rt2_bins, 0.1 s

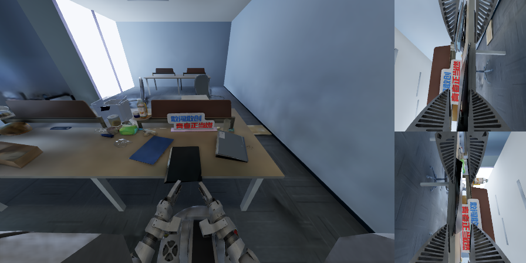R 248 2 15, 89 46 -1, 1 0 100, 42. L 255 131 20, 94 -33 0, -1 -4 -100, 37. Base. Camera -113 23 636, 84 0 -55, 0 -100 0

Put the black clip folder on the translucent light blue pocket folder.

0 129 131 127 129 128 130 164 127 132 127 129 128 129 145 128 128 128
